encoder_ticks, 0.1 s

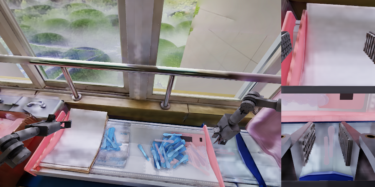R joints -56 42 33 -92 64 64 -39, 458 -443 79, 6 -3 -100, 100 -5 6, 29. L joints 94 90 -74 -112 12 60 -38, 481 439 161, 72 0 -69, 0 -100 -1, 81. Torso joints 205. Base. Camera 58 4 808, 72 1 -69, 4 -100 3
1416,2527,2424,998,2780,2776,1606,29,3117,3076,1204,778,2182,2730,1617,81,205,0,0,2048

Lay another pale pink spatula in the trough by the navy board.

1426,2542,2424,995,2770,2790,1623,30,3117,3076,1204,778,2182,2730,1617,81,205,0,0,2048
